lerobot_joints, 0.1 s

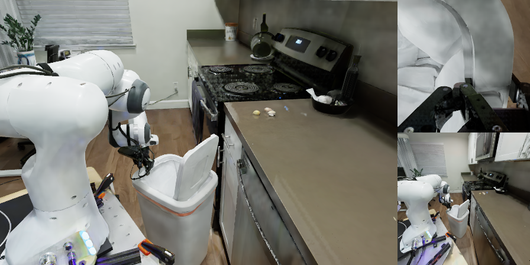R joints 43 89 11 -62 -22 149 42, 414 520 -361, 0 0 -100, -35 94 0, 43. Camera -30 -498 445, 55 69 -47, 78 -62 0
{"j1.pos": 42.9, "j2.pos": 89.1, "j3.pos": 11.1, "j4.pos": -61.6, "j5.pos": -21.7, "j6.pos": 148.9, "j7.pos": 42.0, "grip.pos": 49}

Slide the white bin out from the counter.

{"j1.pos": 45.6, "j2.pos": 83.0, "j3.pos": 10.4, "j4.pos": -73.2, "j5.pos": -24.1, "j6.pos": 154.1, "j7.pos": 43.7, "grip.pos": 4}
